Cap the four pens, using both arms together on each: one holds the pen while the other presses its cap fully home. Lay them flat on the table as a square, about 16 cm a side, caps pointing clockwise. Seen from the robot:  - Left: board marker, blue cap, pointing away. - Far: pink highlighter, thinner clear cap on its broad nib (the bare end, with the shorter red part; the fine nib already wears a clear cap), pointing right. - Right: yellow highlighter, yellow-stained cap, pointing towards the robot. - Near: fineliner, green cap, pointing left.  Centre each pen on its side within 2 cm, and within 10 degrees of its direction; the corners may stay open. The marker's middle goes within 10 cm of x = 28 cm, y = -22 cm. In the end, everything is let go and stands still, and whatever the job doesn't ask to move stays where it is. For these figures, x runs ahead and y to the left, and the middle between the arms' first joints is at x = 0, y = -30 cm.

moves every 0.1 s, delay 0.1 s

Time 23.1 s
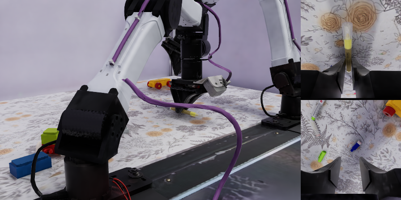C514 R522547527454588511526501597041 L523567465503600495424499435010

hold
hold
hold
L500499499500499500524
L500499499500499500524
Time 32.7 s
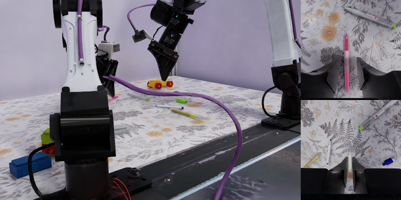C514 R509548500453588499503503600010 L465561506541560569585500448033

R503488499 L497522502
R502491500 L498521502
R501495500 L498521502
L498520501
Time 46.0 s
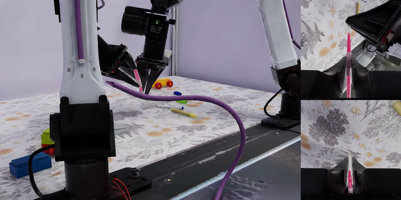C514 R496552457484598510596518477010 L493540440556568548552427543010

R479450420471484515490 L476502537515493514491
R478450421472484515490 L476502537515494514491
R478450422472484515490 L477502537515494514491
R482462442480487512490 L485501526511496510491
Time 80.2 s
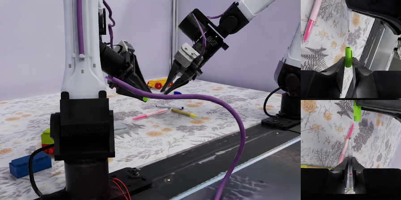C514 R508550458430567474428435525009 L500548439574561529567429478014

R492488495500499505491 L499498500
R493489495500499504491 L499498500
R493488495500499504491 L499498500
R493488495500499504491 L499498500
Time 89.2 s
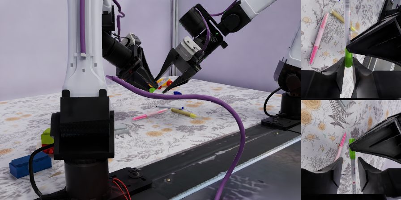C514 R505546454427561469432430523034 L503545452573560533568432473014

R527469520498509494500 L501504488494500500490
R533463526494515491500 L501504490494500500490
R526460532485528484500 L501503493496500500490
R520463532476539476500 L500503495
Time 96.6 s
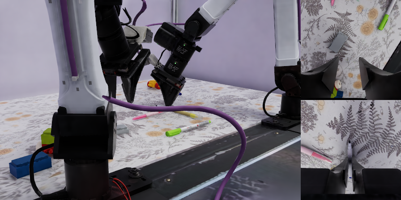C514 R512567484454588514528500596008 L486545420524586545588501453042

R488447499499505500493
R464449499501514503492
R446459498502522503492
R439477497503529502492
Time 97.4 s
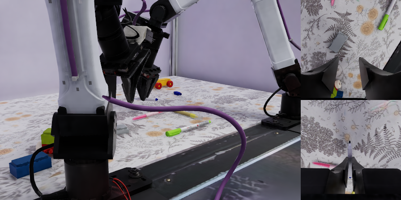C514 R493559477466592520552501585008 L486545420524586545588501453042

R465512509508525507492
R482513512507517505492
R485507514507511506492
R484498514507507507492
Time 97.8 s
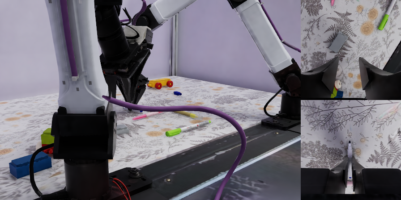C514 R484566476473592530571498570008 L486545420524586545588501453042

R486499513507504507492
R488498511506503505492
R490498510506502504492
R492498510505502503492
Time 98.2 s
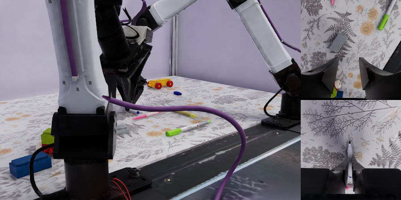C514 R482567477471590532574500567008 L486545420524586545588501453042

R492498510505502503492
R492498510505502503492
R492498510505502503492
R493498509505502503492
R494498507504501502492
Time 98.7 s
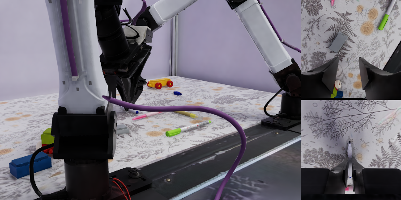C514 R482567477470589534575499567008 L486545420524586545588501453042

R495498506503501502492
R497499505
R497499504
R497499504
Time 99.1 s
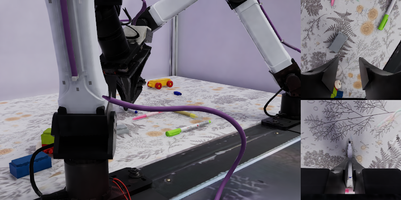C514 R481567478470588536575499566008 L486545420524586545588500452042

R498499503
R499499502
hold
hold
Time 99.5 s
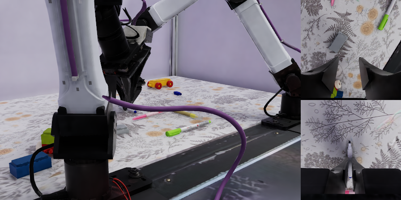C514 R480567479469588537575499566008 L486545420524586545588500452042

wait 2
R500499500500500500526 L500500500
R500499500500500500526
R500499500500500500524
hold
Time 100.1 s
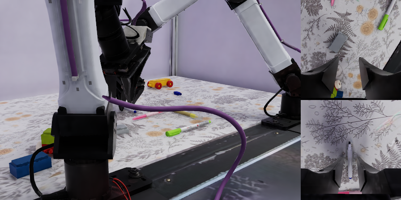C514 R480567479469587538575499566031 L486545420524586545588500452042

R501484499
R501469498
R505449502 L500501508498495500500
R507431507 L499503517497490500500
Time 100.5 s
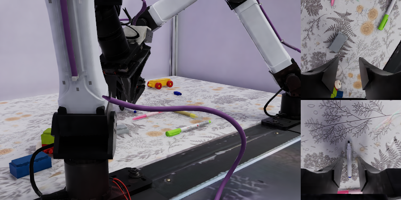C514 R481565479470588538575498566033 L486545420524586545588500453042

R526439525498500501507 L498506532494480500500
R545450542498501501507 L496504546494472502500
R561468557497501501510 L494500558497465503500
R569486561497500499506 L493500561498461504500
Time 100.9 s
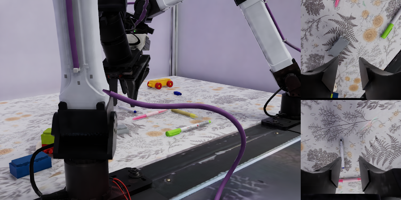C514 R486553487471588538577497564040 L486550427518590540594496466042

R564497556497497500509 L491501561500458504500
R555499552498495503506 L490502562500456505500
R550497552500493506509 L490503562502455505500
R547495555501493508506 L490503562504454506500
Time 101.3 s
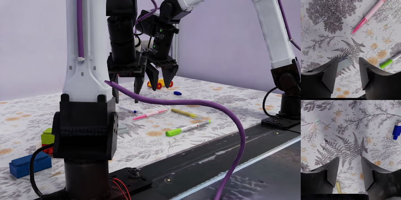C514 R510557507479591536581495559050 L486552444502592540600498499042

R539492549503493509508 L490504560505454506500
R531491543503492509500 L489505557506454506500
R518488529504492508500 L488504549506458506500
R510485521504492508500 L487503540506463506500
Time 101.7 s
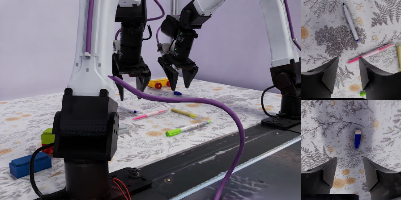C514 R526560523478591536582496558058 L486555464485590542593499537042

R500483510503492507500 L488501526504471506500
R496483504502494507500 L489499518504477506500
R495483501502495506500 L490498508502484506500
R494483500502496506500 L491497503501489506500
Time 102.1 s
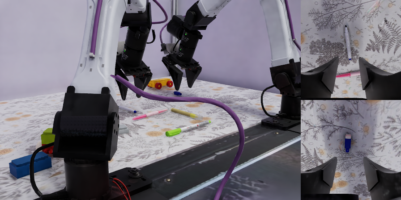C514 R528561527476590536579497561058 L485556474474588541582497557042

R494483500502497506500 L491497500500493506500
R494483500502497506500 L492497500499495506500
R495484500502498506500 L492497500499496505500
R497489500502498504500 L493497500499496505500
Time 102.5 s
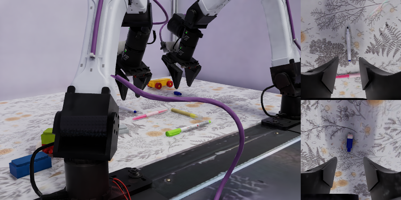C514 R527558527473589536578499563058 L484556474471587540578498562042

R499496500 L494497500500497505500
R501503499 L495499499499498504500
R502506499 L497500499
R502505499
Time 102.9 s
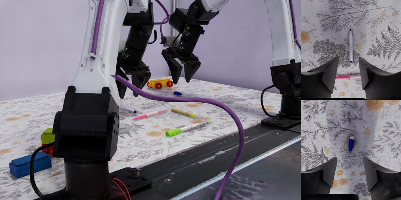C514 R526555527469587537577500564058 L483556474467586539576501564042

R501504500
R501503500
R500503500
R500503500
R501503500
R501503500
R500503500
R501503500
R500503500
R500502500
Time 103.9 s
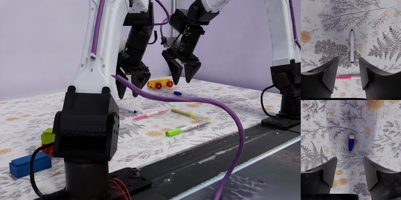C514 R526556527469588537577500564058 L482556474465586538576502565042

hold
hold
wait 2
R498504504500503500491 L500504504
R495509509500505500491 L499509507
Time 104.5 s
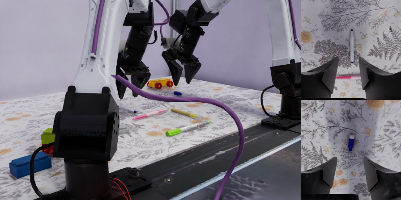C514 R527556527469588536577500564058 L483556474465586538576502565042

R491516516500509500475 L497518513501500499490
R486519522501512501481 L497526518502499499490
R486513521503511503487 L496525516502499499492
R486505518504508504500 L495520512
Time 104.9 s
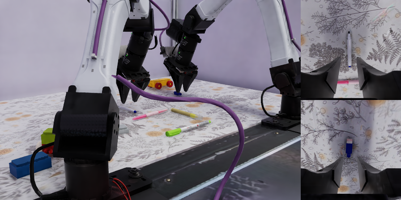C514 R526565528475590535581499559032 L483561476466586537576503565033

R489498513505505505500 L496511509
R491497510504503504500 L496506507
R493499508503502503500 L497507504
R495501505 L496509501
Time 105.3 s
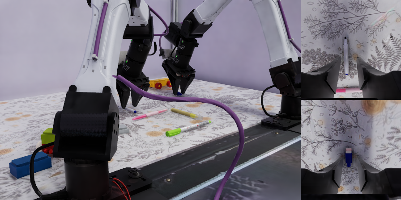C514 R524567531474589538583500556032 L483564479466586539576501565033

R496500503 L496510499
R497500502 L496510497
R498500501 L496511496
L496511495
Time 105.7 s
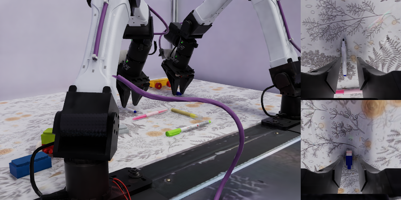C514 R524567532474588539583500555032 L483564480466585541576499565033

L496511495
L496510495
L496506497
L498502500
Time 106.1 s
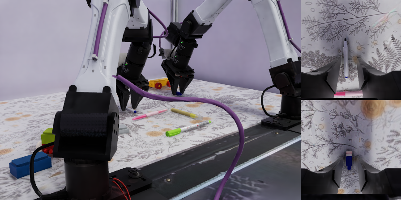C514 R523567532474588540584500555032 L482566479466585539576500565033

hold
hold
hold
hold
R500500500500500500468 L500500499499501500467
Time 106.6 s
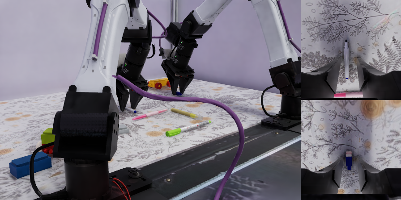C514 R523567532474588540584500554032 L482567479466585539575500566033

R500500500500500500468 L500501499499501500467
R500500500500500500478 L500501499499501500478
R500500499500500500488 L500500498499500500493
R500500499500500500488 L500500498499500500493
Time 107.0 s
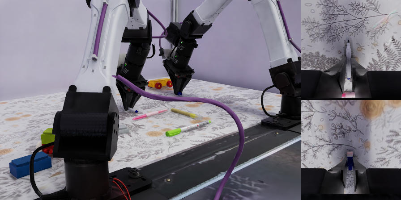C514 R524567533474588540584500554012 L482567479466585540576500565008

R500500500500500500488 L500500498499500500493
L500484498
L500466498
R500482500 L501445495500500498492
R500464500 L503426495503501495492
R496444490499501501490 L508432483507502488492
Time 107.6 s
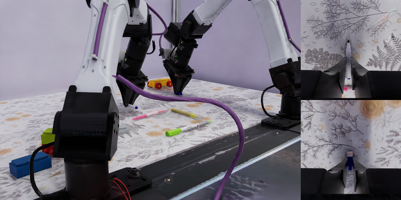C514 R524567533474588540584500554012 L482564478466587537576502565008

R492425483500503504490 L512438472510503482492
R481431456501507510490 L517451463513504477492
R473446430500511514490 L521464465516505474492
R468469409498514516490 L526474469519507471492
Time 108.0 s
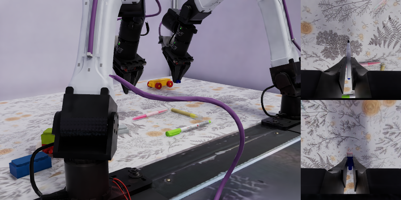C514 R520553527472587541586503551012 L484551467480590538577490563008

R471489402494516517490 L529478472521508469492
R472495408493519519490 L532475472524510467492
R469492416494522522490 L534470473527511466492
R465487420494523526490 L537469469530515464492
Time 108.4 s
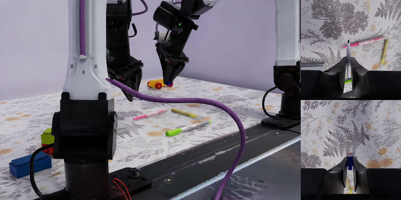C514 R512551496466586538589516543012 L489553450506589545574466558008

R462485420493523528490 L540470464532517463492
R469486425492521526490 L542476461535522462492
R475487431492519523490 L543480460537526461492
R485486451495516517490 L534475486533523470492
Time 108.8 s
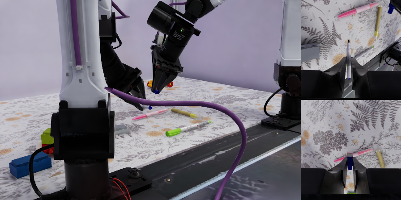C514 R502552468456581537589535529012 L497555432538572558562434541008

R493486468497513513490 L523468512528518479492
R498486485499510509490 L514460530524512488493
R502488493501507506490 L508465529519508493493
R503488497502504504490 L505469522515505496492
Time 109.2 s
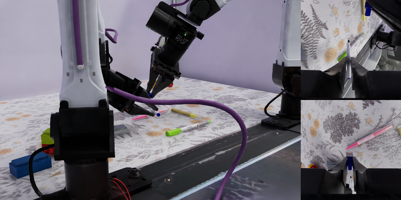C514 R499551456452579538587545518012 L502555430558553561551417522008

R503489499502503503490 L504473516512504497492
R504490501502502502490 L503477512510503497492
R504490501502501502490 L503479511508503497492
R504491501 L503480510508503497492
